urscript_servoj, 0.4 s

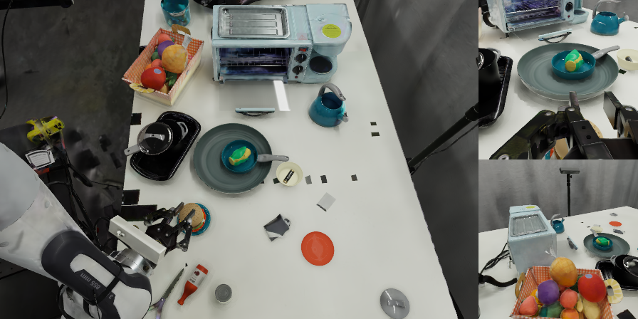R joints -29 39 -16 -130 100 100 13, 491 -184 129, 78 56 -29, 59 -81 2, 32. Camera 519 -478 935, 17 42 -89, 93 -37 1
servoj([-0.5109, 0.6724, -0.2832, -2.2665, 1.7463, 1.7390, 0.2305])
rq_move(161)

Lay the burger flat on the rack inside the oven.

servoj([-0.6196, 0.8085, -0.3293, -2.2292, 1.6805, 1.6118, 0.1574])
